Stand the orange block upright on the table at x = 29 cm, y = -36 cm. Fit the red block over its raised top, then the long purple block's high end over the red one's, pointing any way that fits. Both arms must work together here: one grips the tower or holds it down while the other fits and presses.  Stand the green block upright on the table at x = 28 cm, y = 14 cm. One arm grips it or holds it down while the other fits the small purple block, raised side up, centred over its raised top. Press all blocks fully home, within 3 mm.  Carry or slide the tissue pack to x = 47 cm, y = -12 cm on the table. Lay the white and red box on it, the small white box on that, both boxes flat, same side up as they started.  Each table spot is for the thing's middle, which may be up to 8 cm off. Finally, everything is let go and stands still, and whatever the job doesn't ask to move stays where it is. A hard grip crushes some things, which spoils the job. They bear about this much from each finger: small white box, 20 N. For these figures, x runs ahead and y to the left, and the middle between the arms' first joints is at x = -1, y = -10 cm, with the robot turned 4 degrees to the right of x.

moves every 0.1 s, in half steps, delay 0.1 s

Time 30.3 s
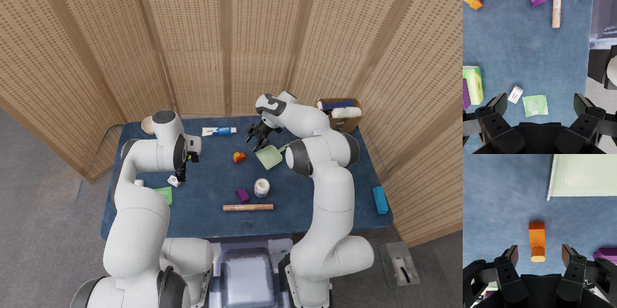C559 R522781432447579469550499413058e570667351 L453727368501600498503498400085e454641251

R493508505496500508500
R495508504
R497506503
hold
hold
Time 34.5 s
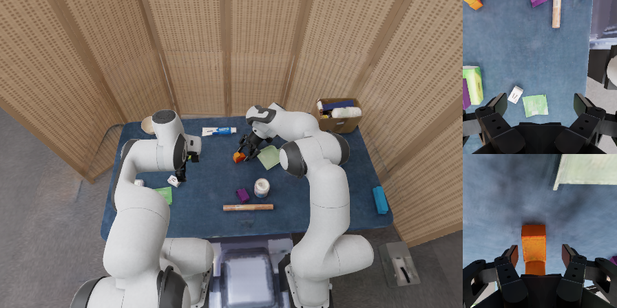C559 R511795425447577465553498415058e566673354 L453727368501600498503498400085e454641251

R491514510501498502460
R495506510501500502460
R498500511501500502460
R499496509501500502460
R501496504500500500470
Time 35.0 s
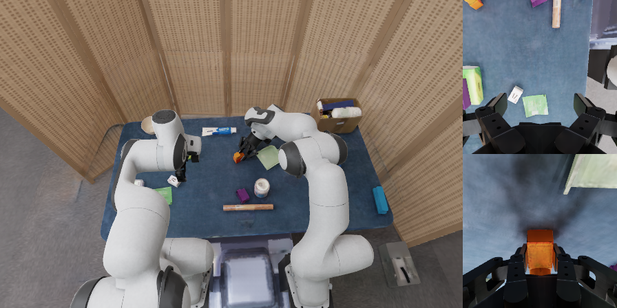C559 R510797426446577466553500415030e565675355 L453727368501600498503498400085e454641251

R502496499500500500470
R501498497500500500470
R500498496
R500498496
R502498495
R503498497
R503470497
R503440497
R523420483499502498490
R548406467497504499490
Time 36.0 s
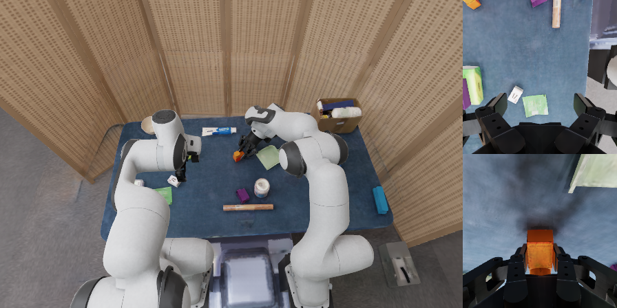C559 R510795428445577467553501415030e566674355 L453727368501600498503498400085e454641251

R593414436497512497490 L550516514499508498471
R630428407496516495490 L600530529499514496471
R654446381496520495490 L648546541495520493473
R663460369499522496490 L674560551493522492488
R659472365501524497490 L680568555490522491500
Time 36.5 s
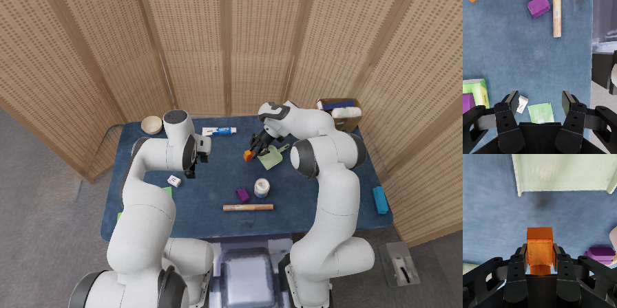C559 R527784420443576469548500412028e573661346 L465729371502600499495500400056e453639255

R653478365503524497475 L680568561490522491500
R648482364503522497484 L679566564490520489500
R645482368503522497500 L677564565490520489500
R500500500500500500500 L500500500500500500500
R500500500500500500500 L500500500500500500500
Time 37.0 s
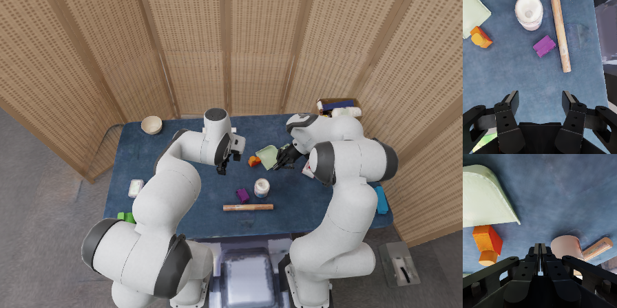C559 R557783398440576476536499407002e581649334 L497740379505600496478497402056e455634273

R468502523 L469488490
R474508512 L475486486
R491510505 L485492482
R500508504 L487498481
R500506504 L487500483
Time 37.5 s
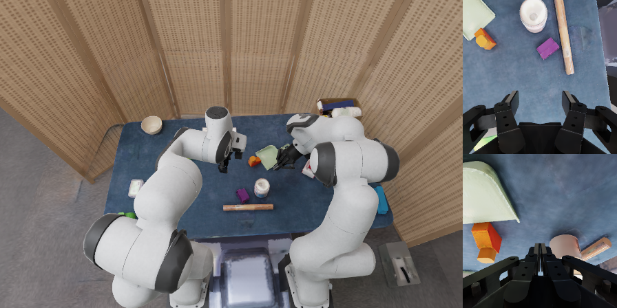C559 R553783400440576475539500408002e582649333 L495738380506600498481499402056e455634275

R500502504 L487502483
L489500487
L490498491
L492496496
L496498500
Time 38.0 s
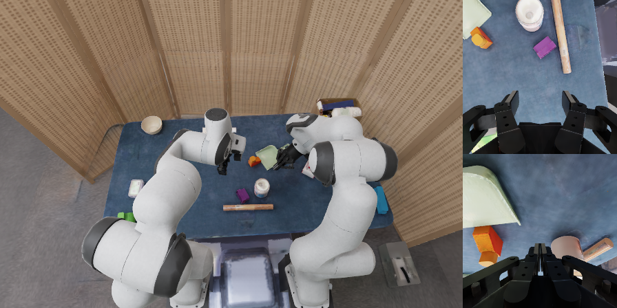C559 R553784401441577475537499407002e581649334 L494738378505600497481498402056e455634273

L496500501
hold
hold
hold
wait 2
R486494533500494500540
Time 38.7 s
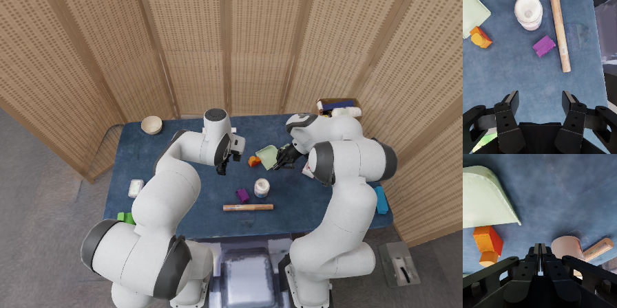C559 R553784401441577475537499407002e581650334 L493738378505600497480498402056e454634272

R470492569500490500540
R456492601502486499540
R451498621502482499540
R457508610499480498530
R467514595497482497517
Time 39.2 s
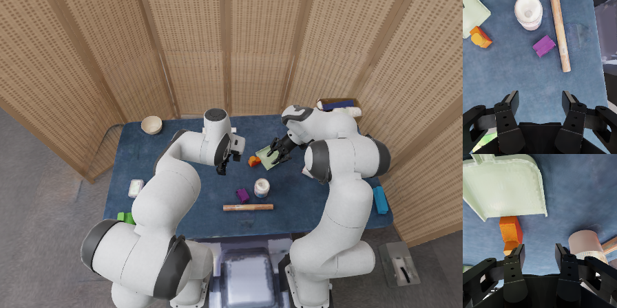C559 R545779415441576474542502409054e579654340 L493738378505600497480498402056e454634272

R480518573497486497500
R488516555499488496500
R497512537499492496500
R500508523499492496500
R503504514499494496500
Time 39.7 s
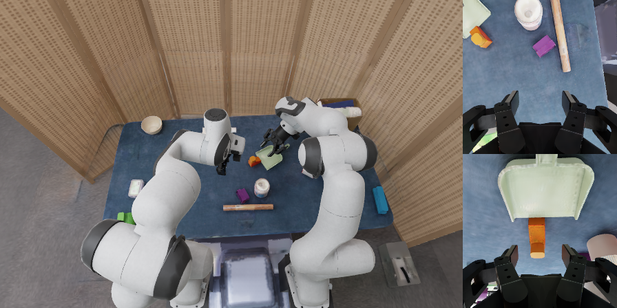C559 R542781425442576470547501412058e578661347 L493738378505600497480498402056e454634272

R503504508499496496500
R504504505499496496500
R505504502499496496500
R505504502499496496500
R504504505
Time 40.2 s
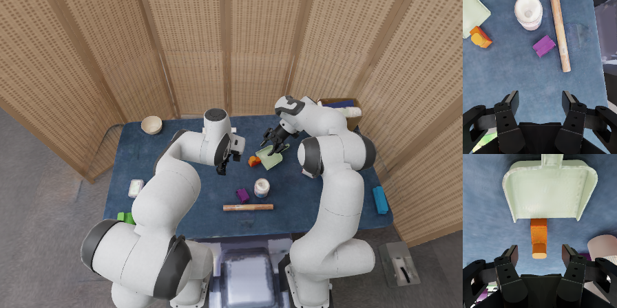C559 R542781426443576469548500412058e578662348 L493738378505600497480498402056e454634272

R503502503
R503502503
R504500500
hold
L501498504
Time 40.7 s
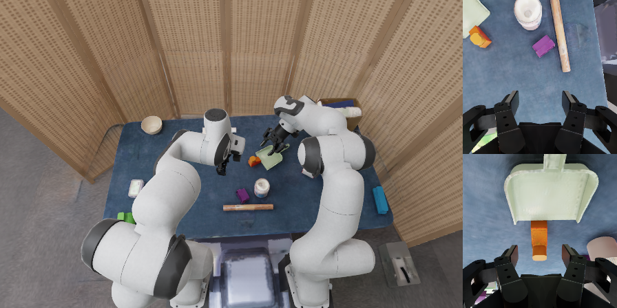C559 R542782426444576468549500413058e578663349 L493739378505600497480498402056e455634272

L501498504
L501498504
hold
hold
hold
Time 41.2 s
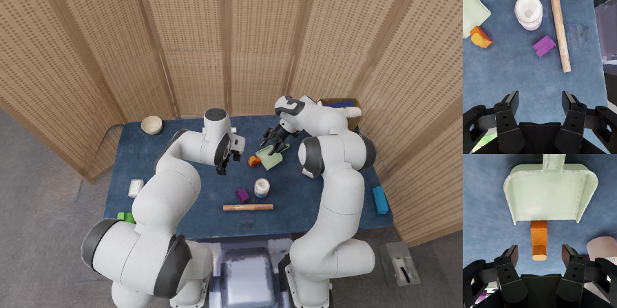C559 R542782426444576468549500413058e579664349 L493738378505600497480498402056e455634273

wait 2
R486518492
R473534484
R462552478502498499500
R459562475
R467554480
R470548483
R474538488
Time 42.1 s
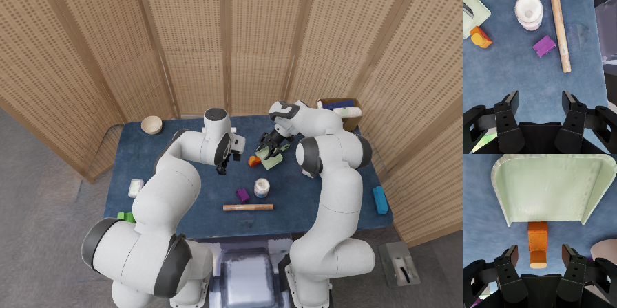C559 R537788423445576466550498414058e577665350 L493738378505600497480498402056e455634273

R478534491
R481526494
R483524494
R483524495
R483524494505502502500
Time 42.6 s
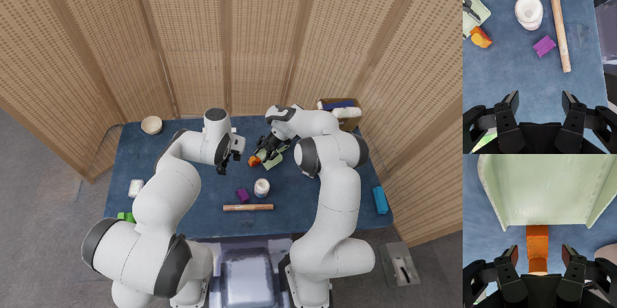C559 R534793421445576466551498414058e576667351 L493738378505600497480498402056e455634273

R481526494505502502500
R481526494505504502500
R482524496505504502500
R486520497505504502500
R489514498505504502500
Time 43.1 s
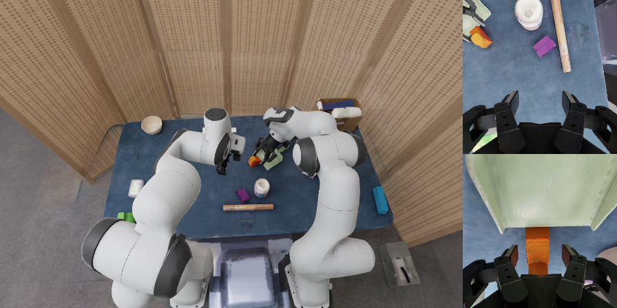C559 R532795420446576465551497414058e575668352 L493738378505600497480498402056e455634273

R491512499505504502500
R492510501505504502500
R492510501505504502500
R492510501505504502500
R495508498
R499506496
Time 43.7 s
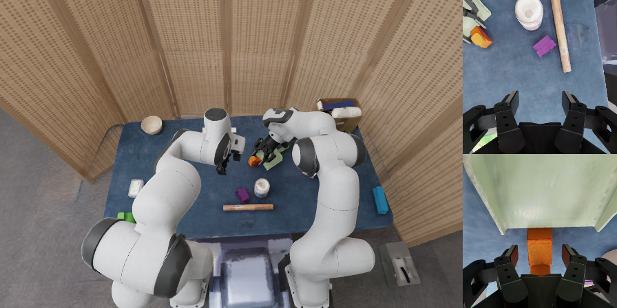C559 R531796420444576467549498413058e575668352 L493738378505600497480498402056e455634273

hold
hold
R504496500
R503496501
R501496502
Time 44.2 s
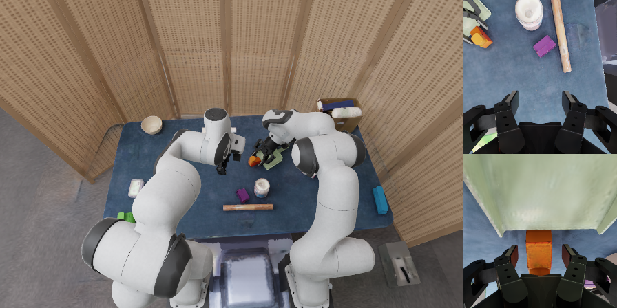C559 R531797420444577468549500413058e575668352 L493738378505600497480498402056e455634273

R500496500
R500494500
R500494500
R500494500
R500494500
R500496500
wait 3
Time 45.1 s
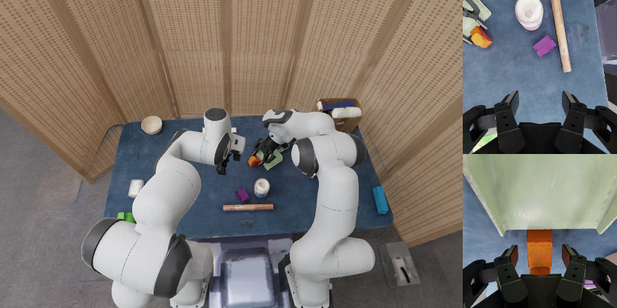C559 R531797420444577468549500413058e574668352 L493738378505600497480498402056e455634273

hold
R499500498500498500460
R499500498500498500460
R499500498500500500460
R501500497500500500460
R501500497500500500470
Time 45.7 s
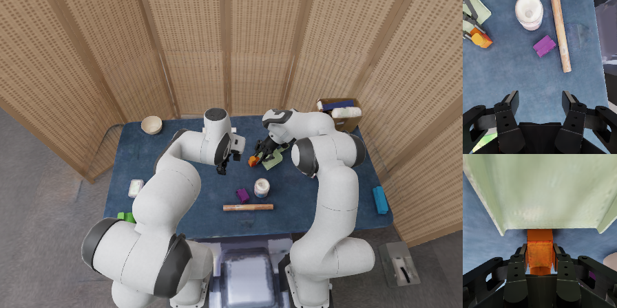C559 R531797420444577468549500413030e574667352 L493738378505600497480498402056e455634273

R501500497500500500470
R501500497500500500470
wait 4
R502470499
R502440499
R506416493
R512402485
R546418445497510499490
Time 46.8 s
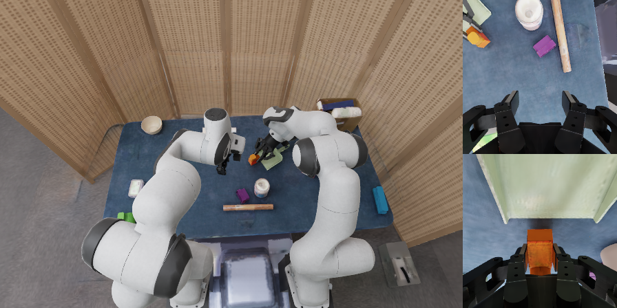C559 R531790420444577469550501413030e575664349 L493738378505600497480498402056e455634273

R577440408497516497490
R602460373495522498490 L550514514499506498500
R616470357497524499490 L598530528496514495500
R618472352502526499490 L643546541495520493500
R617470355504526499490 L672558550491522493500
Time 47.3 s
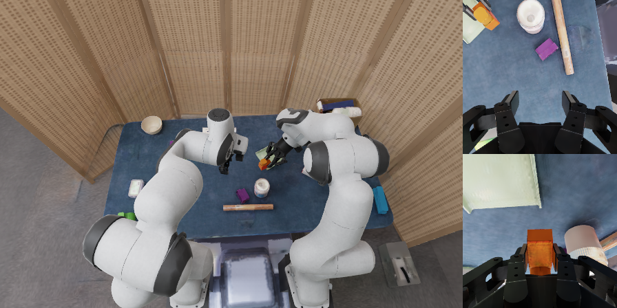C559 R545781404442576472543499409030e579650335 L498739380505600499476500403056e456634276

R611470357504524499490 L685564557488520490500
R609468362503524497490 L687566561487518488500
R603484370504524499490 L684564564489518487500
R600498378506524498490 L681560563489518487500
R593530389503522497490 L679558562490518489500
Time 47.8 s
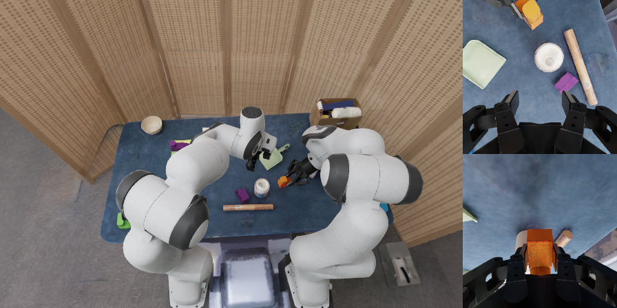C559 R566777377438576480529499404030e584639316 L528749388509599495462499407056e464635300

R588554397503520497490 L678554560491520488500
R577570414501518497490 L679554562492520490500
R570576429501516497490 L679554562492520490500
R555566452501510497490 L677554563492520490500
R545562471 L674554561492520490500
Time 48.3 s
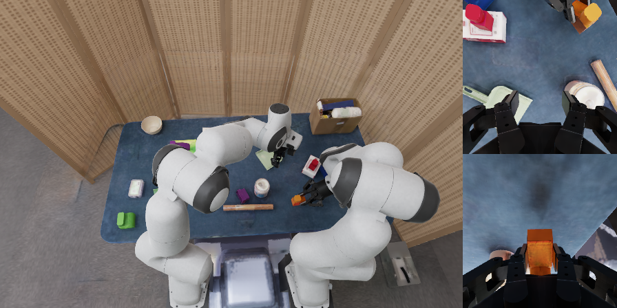C559 R581786356436576490516501401030e588637309 L562760397514598490448499414056e478648325

R531554491 L667550560490518491500
R522548502 L662546557490518491500
R518544508 L643538552493516492500
R516542513 L626530547493516492500
R516542515 L597520539493512494500
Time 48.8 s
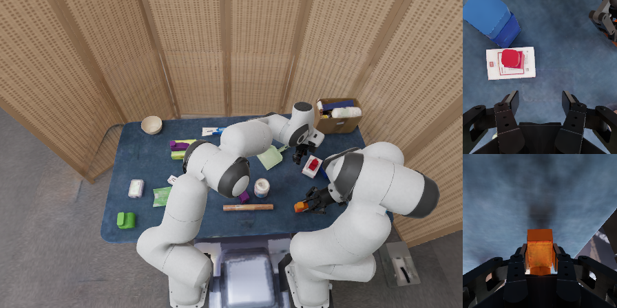C559 R583791353436577491515501401030e590639313 L586769405518598487440500420056e490665339

R515542518 L574512532493510494500
R514538520 L550502526494508496500
R514532520 L533496520496508495500
R513528523 L520490514497506497500
R513524523 L512488508497506497500
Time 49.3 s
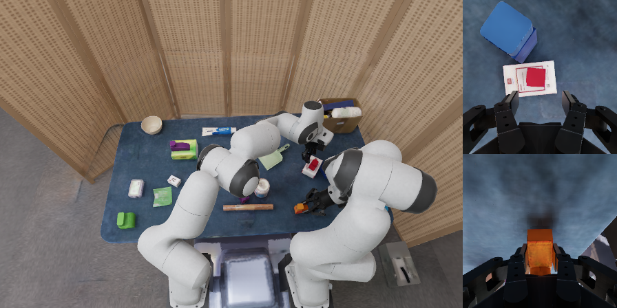C559 R584794352436577491515500401030e591640316 L598773409519597485438500422056e498677343

R513522523 L506486504496506500500
R512522521 L505486502496506500500
R511522517 L505488502497506499500
R505520509 L507490502497506497500
R504514500 L505492502
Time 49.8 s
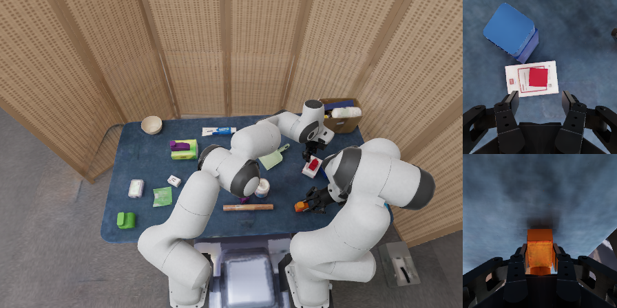C559 R585796355437577491515501401030e591641318 L598772409519597485437500423056e498679344

R501508497 L504494500
L503498501
hold
hold
hold
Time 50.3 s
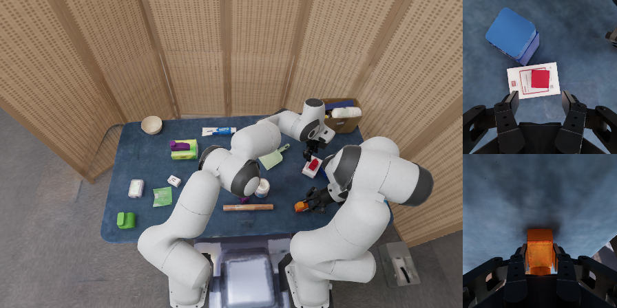C559 R585797355436577490515500401030e592642320 L599772410519597483435500424056e498680344

hold
hold
L500498496
L500498496
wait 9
L505518492
L512538487501504502500
L520554484
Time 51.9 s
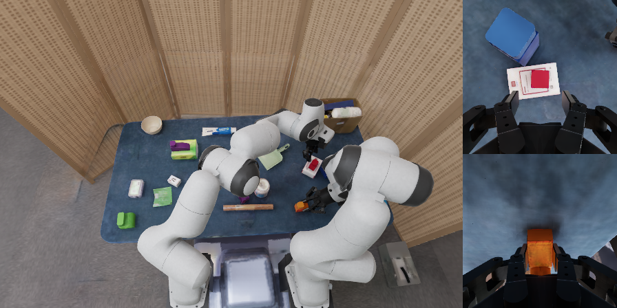C559 R585797355436577490515500401030e592642320 L599772409519597482435499424056e498680345

L527566486502506499500
L527570492
L526570501
L522560507506500498500
L519550512506500498500
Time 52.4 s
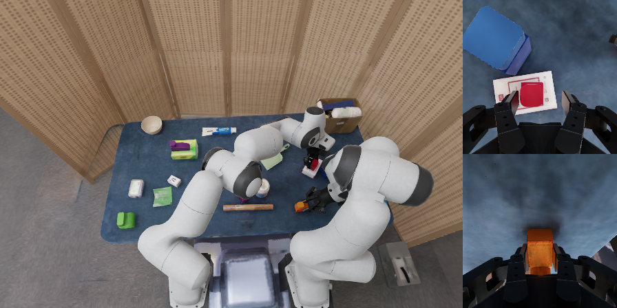C559 R585797355436577490515500401030e592642320 L601783404518596479433497426056e501684345

L518538515508500497500
L517528517508500497500
L518520519508500497500
L515516518508500499500
L514512520508500499500
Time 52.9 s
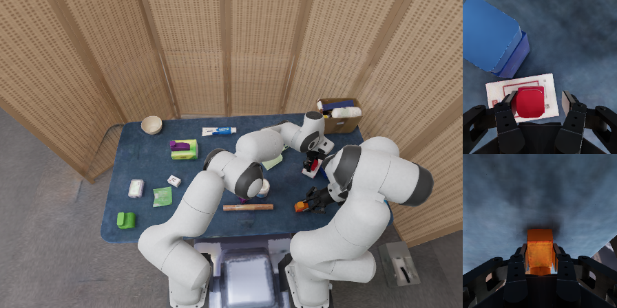C559 R585797355436577490515500401030e592642320 L602787403518596479433497425056e502686345

L514512520508500499500
L514512520508500497500
L514512520508500497500
L513510517506502498500
L509508512
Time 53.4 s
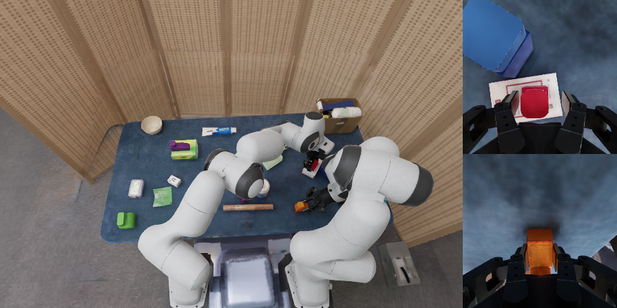C559 R585797355436577490515500401030e592642320 L603788405519596481434499425056e502687345

L505506507503502501460
L501502504503500501460
L498498501501500502460
L497496499500500500461
L497496499500500500470
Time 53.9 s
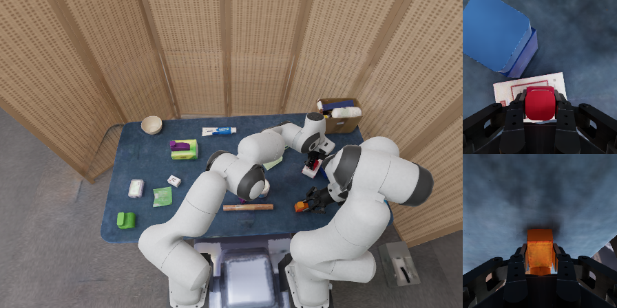C559 R585797355436577490515500401030e592642320 L604789406519597483433500426030e503689345

L497496497498500501470
L497498497498500501470
L497498497
L497498497
L497498497
L497498497
L495468498
L494438496498498501490
L461428474499482503490
L428424450499464503490
L389436418499446503490
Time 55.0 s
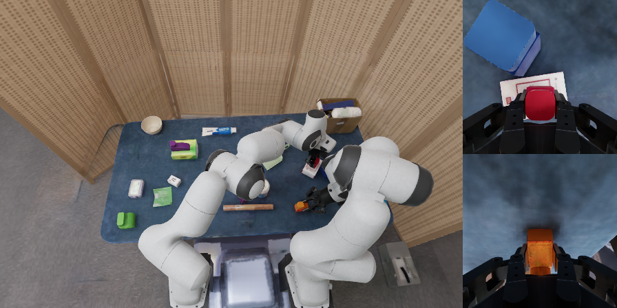C559 R585797355436577490515500401030e592642320 L603783406520597485437501423030e501683343

L358448393499434503490
L350462370497430503490
L349468357497426503490
L377476345499426503490
L404480339500426500490
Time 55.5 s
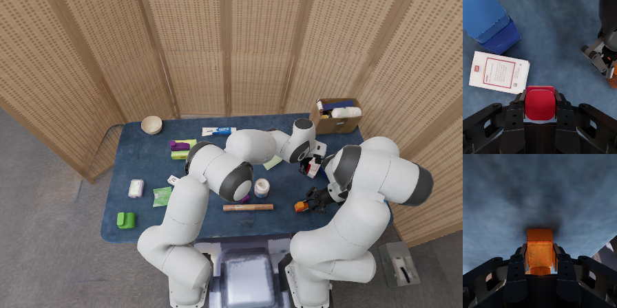C559 R585797355436577490515500401030e592642320 L586776389523597492471500404030e491659332

L438488331499428498490
L462492328500428496490
L478498353500442496490
L485500378500454496490
L487506419501470497490
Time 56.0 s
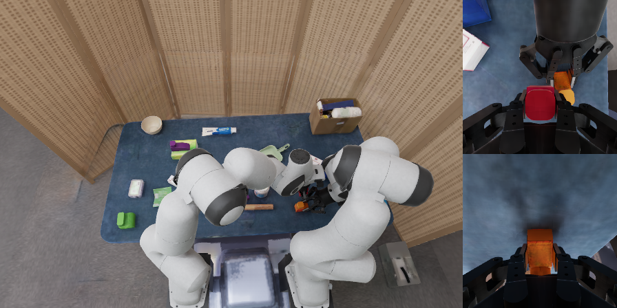C559 R585797355436577490515500401030e592642320 L582777362524597500504499400030e487647316

L486510452501480497490
L483512478501486497490
L483514494502490499490
L481512501502492499490
L486508503502492499490
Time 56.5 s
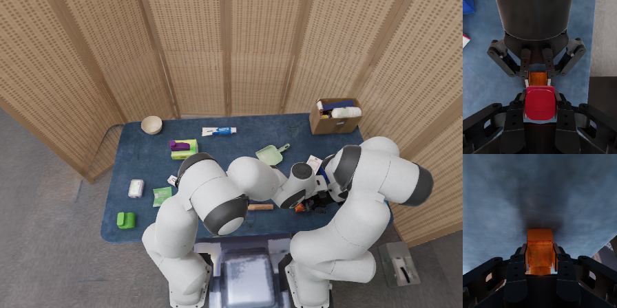C559 R585797355436577490515500401030e592642320 L582779353525597502512499401030e488646312

L487506500501492497490
L489506500501494497490
L491506499501494497490
L491506499501494497490
L491506499502494499490
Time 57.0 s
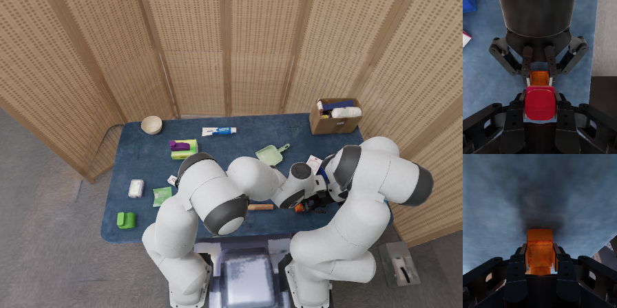C559 R585797355436577490515500401030e592642320 L582779354525597502513499401030e489646312

L493504498
L495500498
hold
L500496500
L500494500
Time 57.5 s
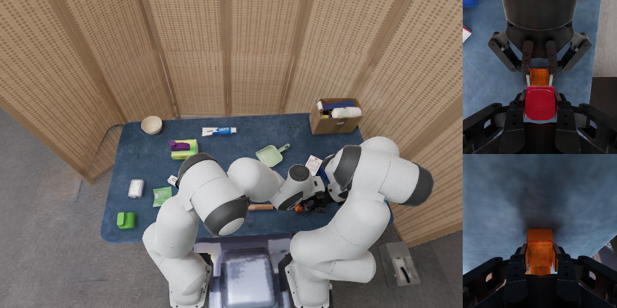C559 R585797355436577490515500401030e592642320 L581780353525597503515499401030e489646311

L499496503
L499496503
L498494501
L500494500
L500496500
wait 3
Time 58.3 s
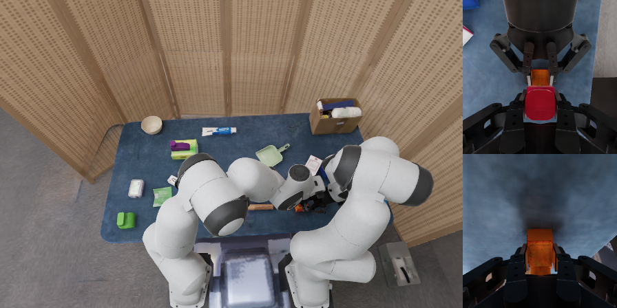C559 R585797355436577490515500401030e592642320 L581779354525597504515500401030e489646311

hold
L495502498
L495504498
L495514498
L495522498
L496526500
L500528500
L503530503
L508532504
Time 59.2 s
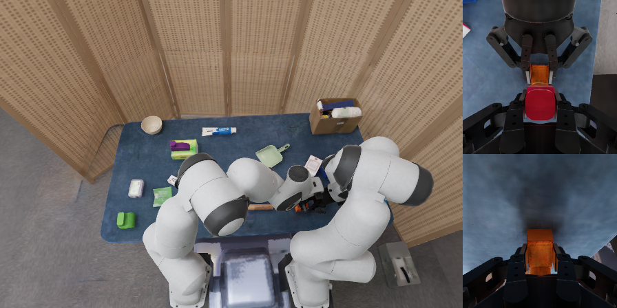C559 R585797355436577490515500401030e592642320 L579781353524597504515500401030e489646311

L510536503
L512538504
L512542504
L512542504
L512542504
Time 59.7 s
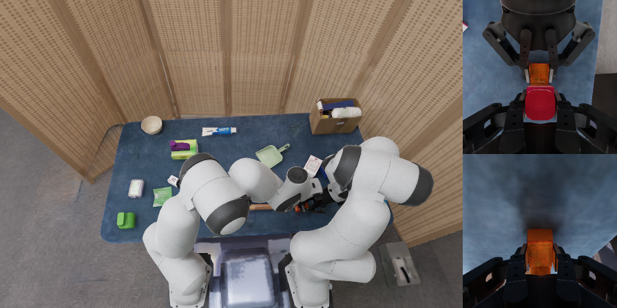C559 R585797355436577490515500401030e592642320 L579783353524597504515500401030e490646312

L512544504
L510544503
L510550503
L508554504
L505554502
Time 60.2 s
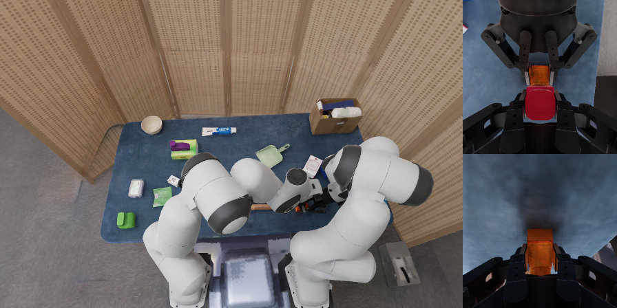C559 R585797355436577490515500401030e592642320 L580784353526597505515501401030e491647313

L503550501
L502548499
L502548499
L502548499
L502546499
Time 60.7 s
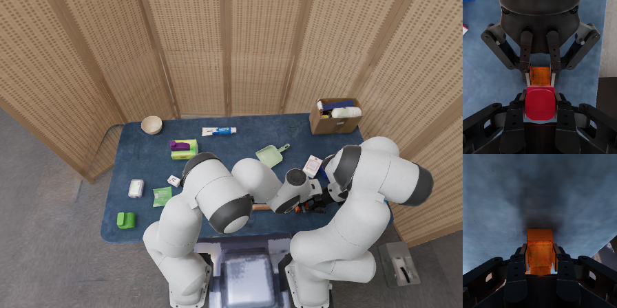C559 R585797355436577490515500401030e592642320 L580785354526596505515501401030e491648313

L502542499
L502540499
L502534499
R503500497 L502526499
R503500497 L502516499
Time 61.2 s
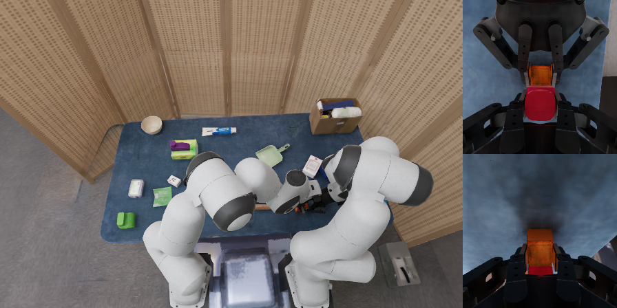C559 R585797355436576490516500401030e592642320 L580789354525597504516500401030e493650315

R503500497 L500500500500500500490
R503500497
R503500497
R503500497
R503500497 L500502500500500500526
R503500497 L500502500500500500526
R503500497 L500502500500500500526
R503500497 L500500500500500500518
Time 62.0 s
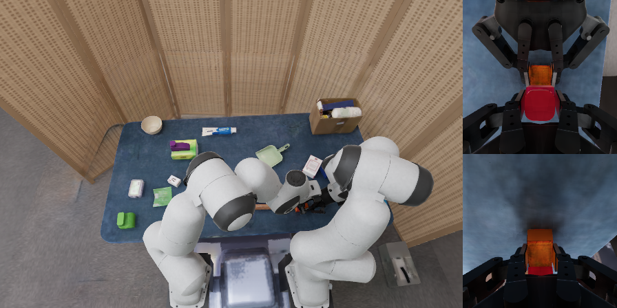C559 R585797355436576490516500401030e592642320 L579790353525597504516500401050e493650315

R503500497 L501480502501500497507
R503500497 L500460504
R503500497 L497444503
R503500497 L492430501
R503500497 L483406500
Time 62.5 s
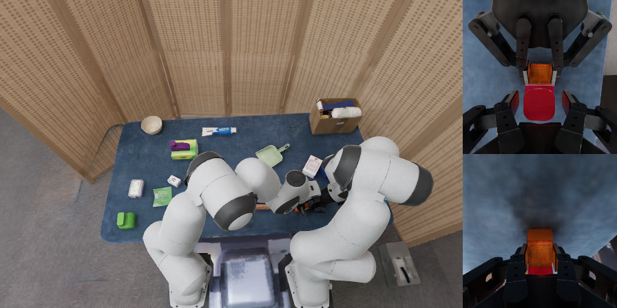C559 R585797355436576490516500401030e592642320 L580789354525597505516501401056e492649314

R503500497 L471388496500498500500
R503500497 L431382510493476505500
R503500497 L398384525489454506500
R503500497 L367390543484434508500
R503500497 L349398552481422507500
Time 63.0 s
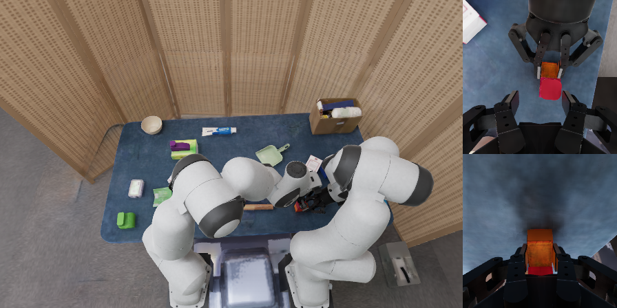C559 R585797355436576490516500401030e592642320 L574775358523597506527499404056e484643309

R503500497 L343406554481416507500
R503500497 L344412551481414507500
R503500497 L347426548483414506500
R503500497 L349438547485414506500
R503500497 L348458550491414505500
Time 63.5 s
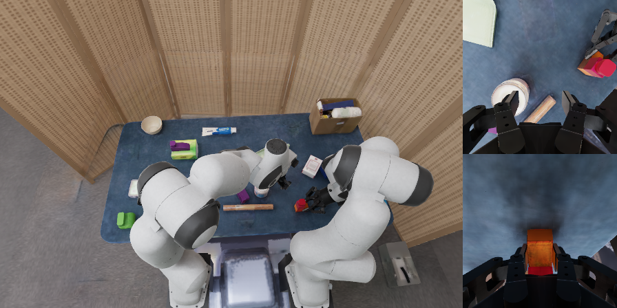C559 R585797355436576490516500401030e592642320 L548762372513599505573494432056e470636301

R503500497 L345472553494414507500
R503500497 L342482556496414508500
R503500497 L342488556499414509500
R503500497 L344488556499414509500
R503500497 L345488555499414509500
